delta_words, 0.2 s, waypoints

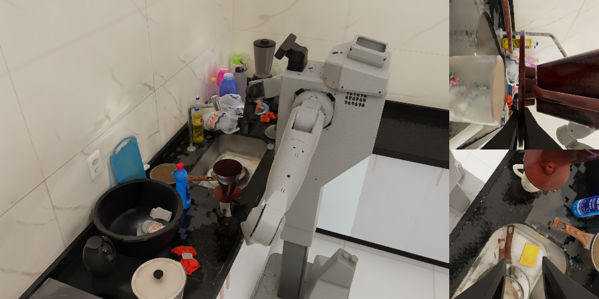R 98 1019 1619, -18 86 -47, -94 -29 -17, 34. L 36 1206 1352, -36 0 93, 0 -100 0, 5. Camera 1504, 0 56 83, 100 0 0

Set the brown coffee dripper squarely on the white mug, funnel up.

R right 1 down 1 away 1 tipaway 0 open 1 L right 7 down 14 away 2 tipaway 0 close 5
